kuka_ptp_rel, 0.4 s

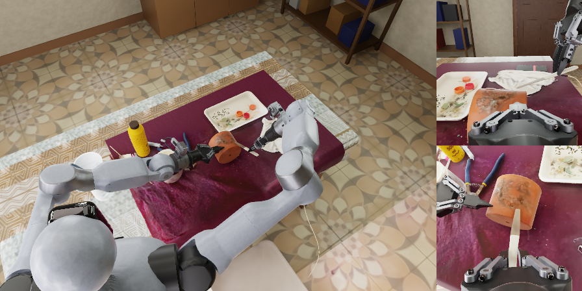R joints -104 -31 39 60 79 -25 -77, 485 -503 140, 19 48 -86, 57 -77 -30, 15. L joints 159 91 -103 -72 -89 1 -9, 536 -394 115, 36 -88 -32, -92 -38 0, 0. Camera -239 -227 1218, 58 -11 -81, -19 -98 0

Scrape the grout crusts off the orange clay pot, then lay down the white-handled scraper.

R: PTP_REL {A1 -4.71, A2 -4.11, A3 -0.01, A4 -3.16, A5 5.36, A6 1.24, A7 0.33}
R: GRIP(0.0)
